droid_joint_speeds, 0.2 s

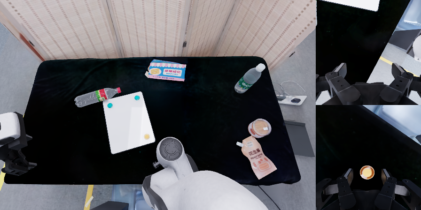R joints 40 13 -5 -157 6 170 128, 325 -33 19, 0 0 -100, -59 81 0, 56. L joints 18 -41 10 -153 7 111 37, 284 409 308, -3 -2 -100, -86 -51 3, 85. Camera 245 -6 859, 39 4 -92, 8 -100 -1

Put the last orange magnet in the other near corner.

[0.00, 0.00, 0.00, 0.00, 0.00, 0.00, 0.00, 0.34, 0.00, 0.00, 0.00, 0.00, 0.00, 0.00, 0.00, 0.00]
